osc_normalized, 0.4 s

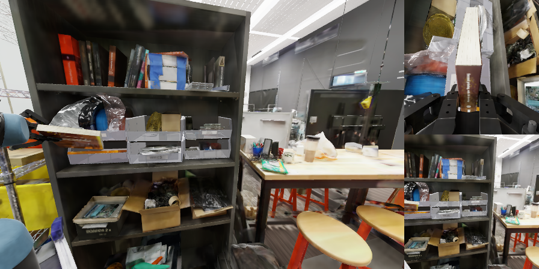R 322 -156 198, 10 -90 -41, -34 36 -87, 19. Camera -360 -69 291, 53 -82 -20, -84 -54 0

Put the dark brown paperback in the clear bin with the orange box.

[0.072, -0.075, -0.093, -0.045, -0.045, -0.012, 1.00]
